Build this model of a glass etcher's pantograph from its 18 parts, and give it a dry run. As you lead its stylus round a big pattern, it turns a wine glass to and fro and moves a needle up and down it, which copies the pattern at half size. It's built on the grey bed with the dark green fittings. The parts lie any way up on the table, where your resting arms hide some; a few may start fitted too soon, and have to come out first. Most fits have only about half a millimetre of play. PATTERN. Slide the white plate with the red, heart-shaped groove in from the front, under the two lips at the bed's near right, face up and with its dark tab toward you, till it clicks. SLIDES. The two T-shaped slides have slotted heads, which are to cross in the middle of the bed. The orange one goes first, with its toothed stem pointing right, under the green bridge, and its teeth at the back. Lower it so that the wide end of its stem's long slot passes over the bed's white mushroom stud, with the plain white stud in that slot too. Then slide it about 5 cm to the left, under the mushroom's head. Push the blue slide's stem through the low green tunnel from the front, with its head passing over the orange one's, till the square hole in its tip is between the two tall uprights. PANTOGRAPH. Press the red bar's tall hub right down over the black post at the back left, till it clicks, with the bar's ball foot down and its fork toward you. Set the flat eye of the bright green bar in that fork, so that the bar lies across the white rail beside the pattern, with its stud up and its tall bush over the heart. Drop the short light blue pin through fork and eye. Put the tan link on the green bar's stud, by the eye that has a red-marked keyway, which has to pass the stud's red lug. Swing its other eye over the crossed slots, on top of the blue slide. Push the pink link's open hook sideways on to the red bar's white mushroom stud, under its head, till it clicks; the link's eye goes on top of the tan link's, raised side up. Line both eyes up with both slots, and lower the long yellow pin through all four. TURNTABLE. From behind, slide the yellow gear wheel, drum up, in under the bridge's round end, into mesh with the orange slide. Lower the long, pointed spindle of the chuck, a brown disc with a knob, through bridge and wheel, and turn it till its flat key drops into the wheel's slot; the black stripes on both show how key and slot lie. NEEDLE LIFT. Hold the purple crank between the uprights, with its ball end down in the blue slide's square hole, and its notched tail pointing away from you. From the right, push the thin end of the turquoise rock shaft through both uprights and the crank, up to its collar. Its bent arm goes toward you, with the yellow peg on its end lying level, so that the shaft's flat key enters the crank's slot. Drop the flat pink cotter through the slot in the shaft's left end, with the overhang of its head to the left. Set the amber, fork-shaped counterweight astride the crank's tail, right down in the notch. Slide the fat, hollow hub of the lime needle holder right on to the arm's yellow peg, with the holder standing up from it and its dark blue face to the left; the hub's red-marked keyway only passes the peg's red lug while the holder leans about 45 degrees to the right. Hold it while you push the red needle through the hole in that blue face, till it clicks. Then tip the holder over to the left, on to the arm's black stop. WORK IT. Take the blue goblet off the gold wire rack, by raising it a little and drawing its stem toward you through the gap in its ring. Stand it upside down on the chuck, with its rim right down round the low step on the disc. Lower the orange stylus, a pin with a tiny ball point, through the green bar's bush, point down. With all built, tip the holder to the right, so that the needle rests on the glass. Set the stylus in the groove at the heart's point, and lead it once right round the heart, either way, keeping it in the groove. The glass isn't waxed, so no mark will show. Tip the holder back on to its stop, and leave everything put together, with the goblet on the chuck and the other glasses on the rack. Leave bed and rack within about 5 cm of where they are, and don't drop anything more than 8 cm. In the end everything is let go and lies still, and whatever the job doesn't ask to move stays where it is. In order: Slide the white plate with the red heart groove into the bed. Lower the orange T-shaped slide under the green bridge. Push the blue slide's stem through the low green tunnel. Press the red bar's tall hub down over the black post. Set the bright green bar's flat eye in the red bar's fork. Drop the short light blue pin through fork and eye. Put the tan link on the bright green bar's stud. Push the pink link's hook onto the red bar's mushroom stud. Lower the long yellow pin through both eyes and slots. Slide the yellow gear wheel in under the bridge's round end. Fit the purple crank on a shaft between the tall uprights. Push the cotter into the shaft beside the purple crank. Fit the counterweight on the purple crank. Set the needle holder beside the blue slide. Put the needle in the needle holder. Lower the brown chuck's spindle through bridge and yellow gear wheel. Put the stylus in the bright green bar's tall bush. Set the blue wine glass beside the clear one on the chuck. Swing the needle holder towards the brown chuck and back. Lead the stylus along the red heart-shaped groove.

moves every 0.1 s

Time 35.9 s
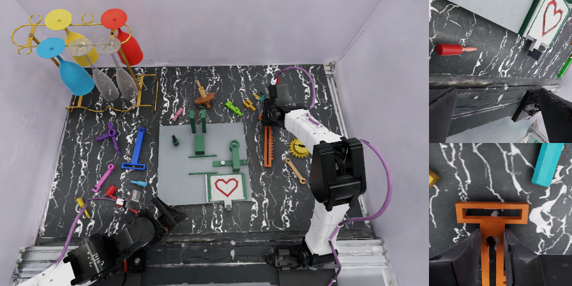C568 R554708358505587549600500491026 L471688261547573550558432545091

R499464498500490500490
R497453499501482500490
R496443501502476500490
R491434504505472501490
